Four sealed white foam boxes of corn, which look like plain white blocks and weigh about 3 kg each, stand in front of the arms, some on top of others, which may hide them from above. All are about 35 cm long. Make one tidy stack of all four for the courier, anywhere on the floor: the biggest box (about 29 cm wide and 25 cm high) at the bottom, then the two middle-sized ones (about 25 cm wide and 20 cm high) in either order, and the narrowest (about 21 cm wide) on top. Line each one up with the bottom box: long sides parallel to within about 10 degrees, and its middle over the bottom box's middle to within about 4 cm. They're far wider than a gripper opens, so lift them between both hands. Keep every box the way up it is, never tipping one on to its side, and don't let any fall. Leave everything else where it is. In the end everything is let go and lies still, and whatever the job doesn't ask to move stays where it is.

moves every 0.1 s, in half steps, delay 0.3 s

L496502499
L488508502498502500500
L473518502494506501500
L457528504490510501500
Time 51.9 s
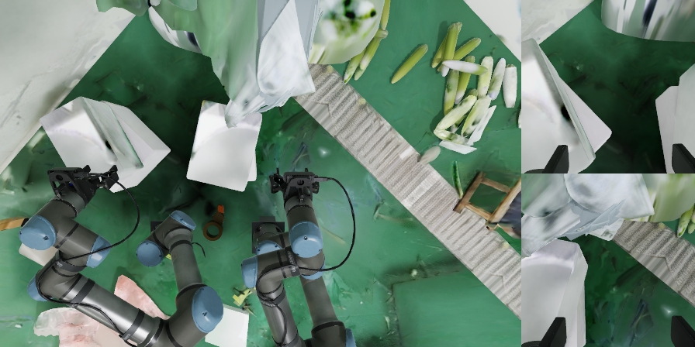C595 R527723238500587549600501499088 L371727241502588548600497500087

L441536502488514502500
L429546500486516500500
L420554495484520500500
L411560489482522495500
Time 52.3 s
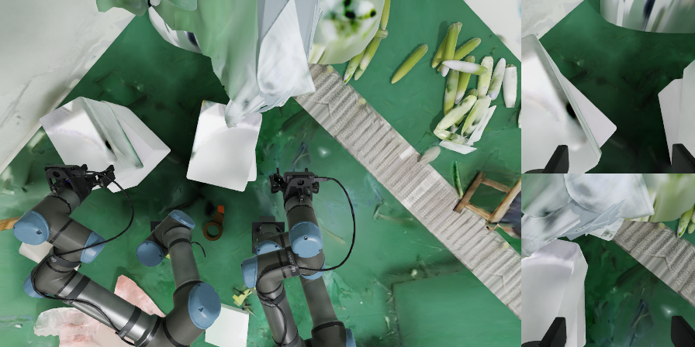C595 R527723238500587549600501499088 L364731242505590543600498494087

L405566485483526494500
L400572478483526492500
L399576470485530490500
L398578461488530486500
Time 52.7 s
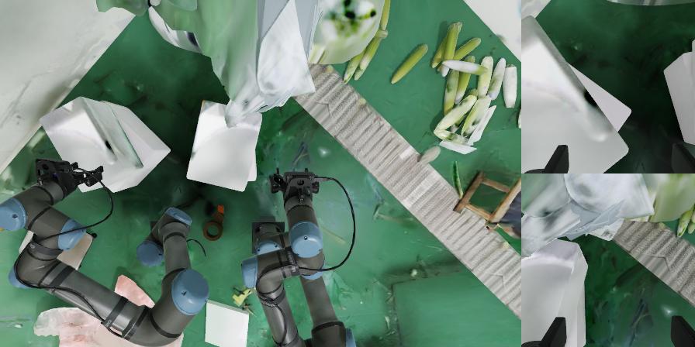C595 R527723238500587549600501499088 L349742240512594532598494481087

L402580454490532482500
L405582446495532481500
L409582441497534479500
L416580436501532478500
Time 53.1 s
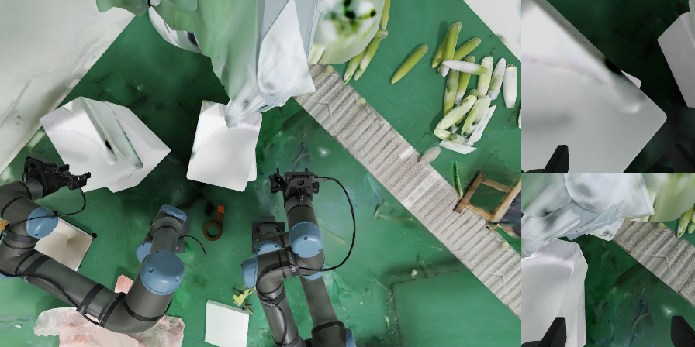C595 R527723238500587549600501499088 L330756234525595521592484464087

L423578430505530477500
L432576428510528475500
L439572429512528475500
L447568432514526476500
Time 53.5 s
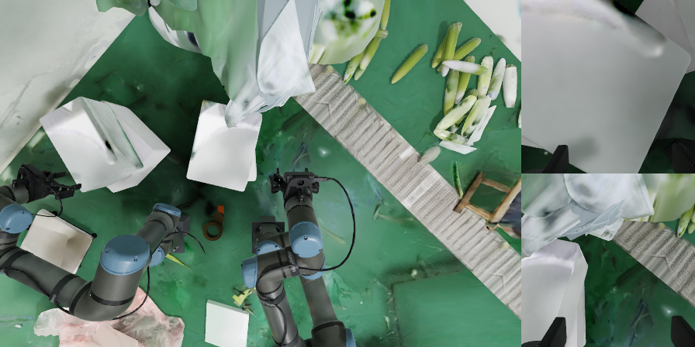C595 R527723238500587549600501499088 L315771222541590514579472446087

L457562433517522478500
L464556438517518480500
L472548443517516482500
L476540452514514486500
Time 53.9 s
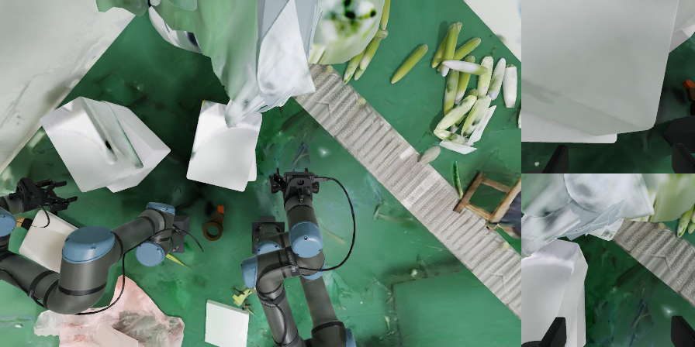C595 R527723238500587549600501499088 L305784209557581513564466431087

L482532459514510488500
L488524472511506492500
L492514483507504495500
L497506493
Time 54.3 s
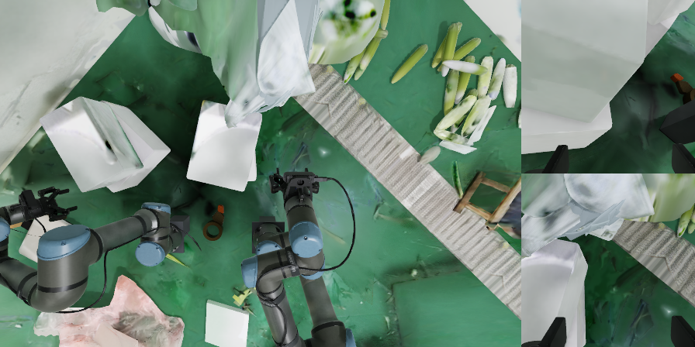C595 R527723238500587549600501499088 L300792200566574515554468422087

hold
hold
hold
hold
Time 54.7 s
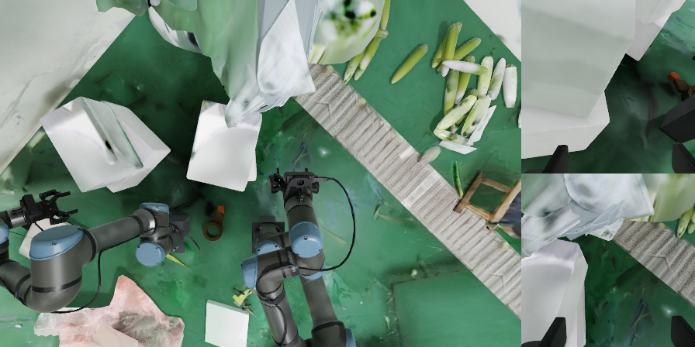C595 R527723238500587549600501499088 L300794198568572516552469420087

L503506505
L505514507
L511522510
L515526510
L517526510
L517526510
L517526508
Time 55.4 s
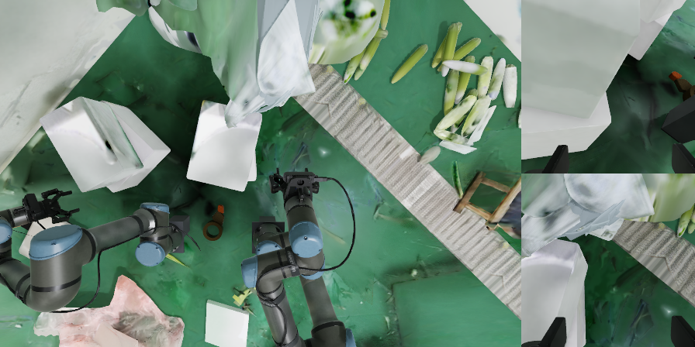C595 R527723238500587549600501499088 L301797199568572516552469420087

L517526508
L513520506
L513520508
L515522508
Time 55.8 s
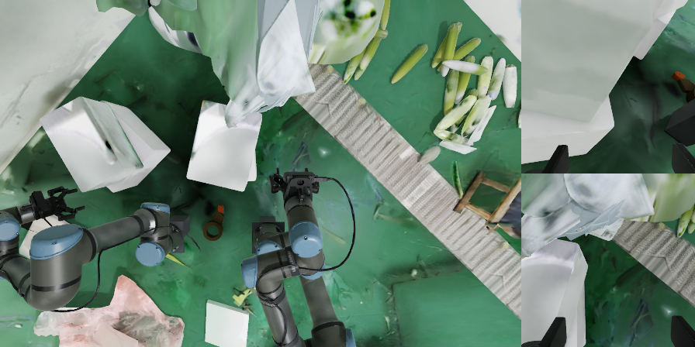C595 R527723238500587549600501499088 L304802200568572516552469420087

L517528510
L513520508
L513520508
L515520508
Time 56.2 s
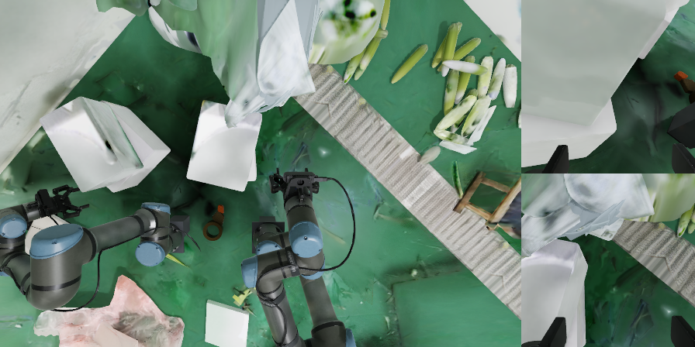C595 R527723238500587549600501499088 L306806202568572516552469420087

L519526511
L513518508
L513518508
L515520508
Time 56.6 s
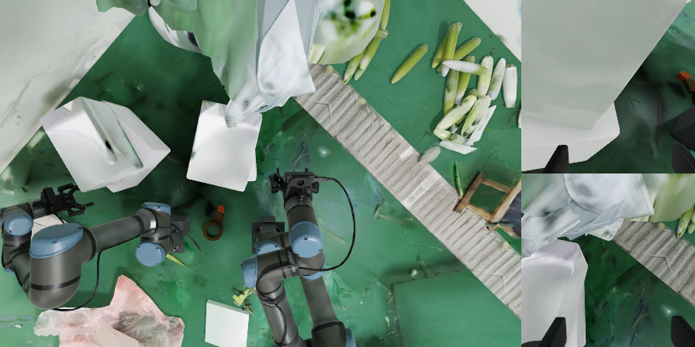C595 R527723238500587549600501499088 L309810203568572516552469420087

L519522509
L521520511
L523520511
L517514510
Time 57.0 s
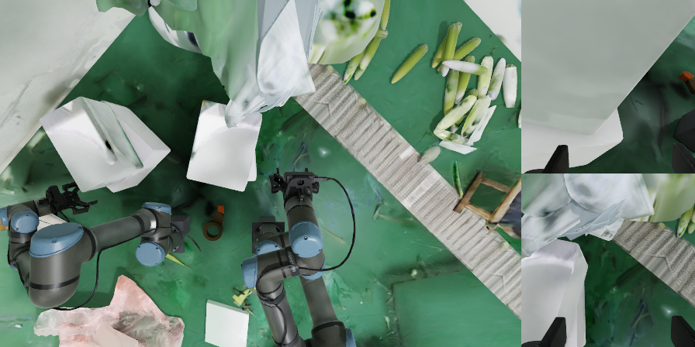C595 R527723238500587549600501499088 L311813204568572516552469420087

L515510508
L515506508
L517506508
L513502508
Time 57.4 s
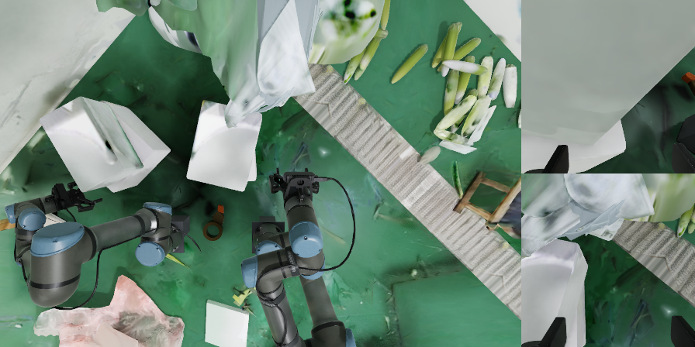C595 R527723238500587549600501499088 L314816206568572516552469420087

L509500505
L509498505
L511498506
L514498504500496500500
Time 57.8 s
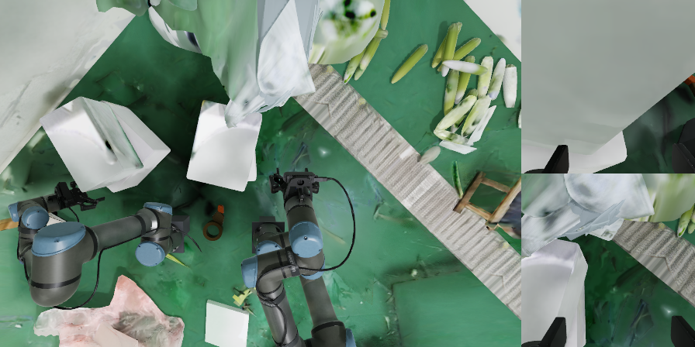C595 R527723238500587549600501499088 L317817207568572516552469420087

L520500505500494500500
L524500503500492500500
L529500506500490500500
L531498506500488500500
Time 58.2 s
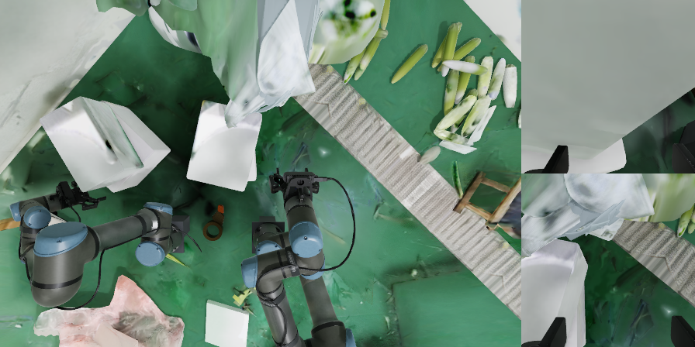C595 R527723238500587549600501499088 L319817208567572518554469421087

L533498509500488498500
L533498507500490500500
L533500509500490500500
L533498509500488500500
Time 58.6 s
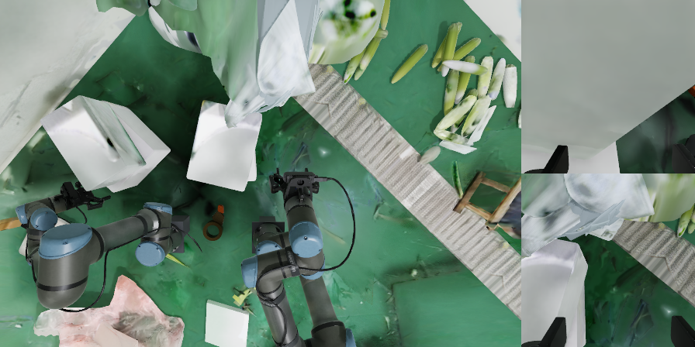C595 R527723238500587549600501499088 L324816209566572522559469425087

L533500511500488498500
L531498508500488500500
L521500507500492500500
L519498507500494500500
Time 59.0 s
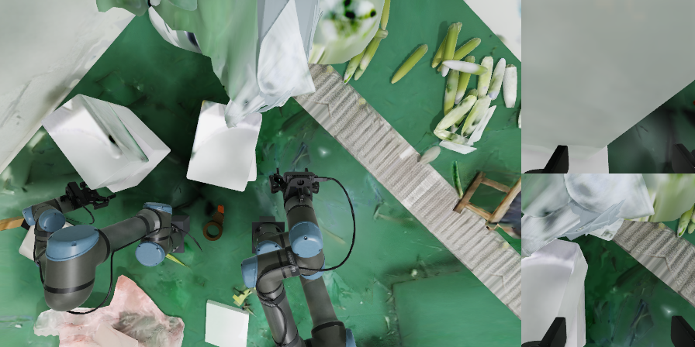C595 R527723238500587549600501499088 L330816210564572526564469430087

L519500507500494500500
L523500507500492500500
L519500507502492500500
L519498507502494500500
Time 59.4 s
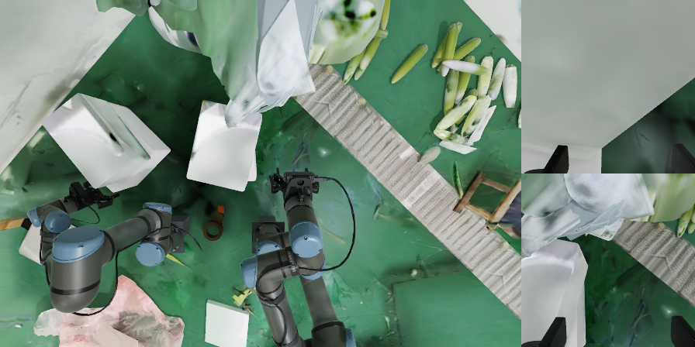C595 R527723238500587549600501499088 L333816211563572529567469433087

L517498506500494500500
L515498506
L515500506500496498500
L515500506500496498500
